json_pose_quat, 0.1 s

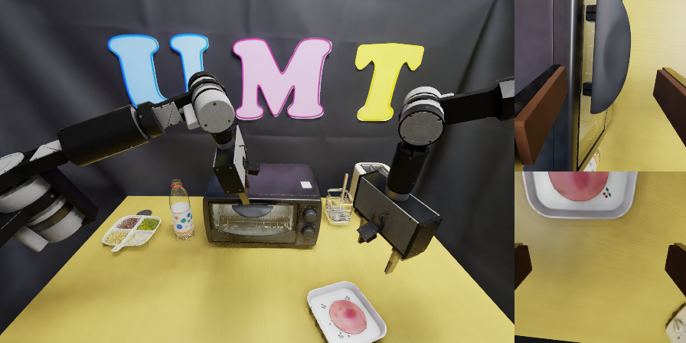R 509 -250 192, 15 -5 -99, 93 33 12, 74. L 665 31 248, 31 -21 -92, -95 0 -32, 47. Base. Camera 122 2 582, 89 0 -45, 0 -100 0
{"right": {"position": [0.509, -0.250, 0.192], "rotation": [0.076, 0.577, 0.813, 0.022], "gripper": 0.074}, "left": {"position": [0.665, 0.031, 0.248], "rotation": [0.040, -0.681, 0.706, -0.190], "gripper": 0.047}, "base": [0.000, 0.000, 0.000]}

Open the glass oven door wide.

{"right": {"position": [0.500, -0.218, 0.150], "rotation": [0.041, 0.595, 0.803, 0.012]}, "left": {"position": [0.668, 0.022, 0.235], "rotation": [0.042, -0.669, 0.717, -0.191], "gripper": 0.045}}
